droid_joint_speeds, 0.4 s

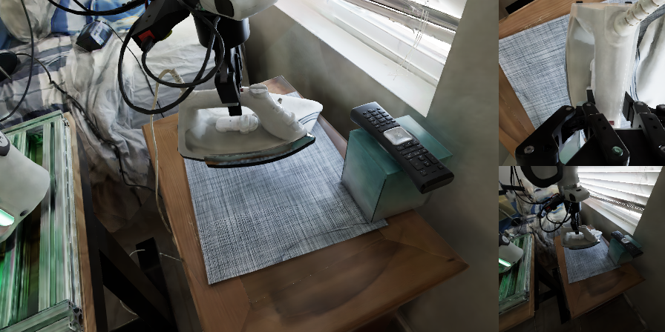R joints -52 6 43 -155 -10 158 29, 400 -39 194, -2 2 -100, 47 88 1, 35. Camera 268 -477 524, 20 65 -74, 90 -42 -13

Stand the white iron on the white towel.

[0.23, 0.14, -0.01, 0.15, -0.21, -0.05, 0.49, 1.00]
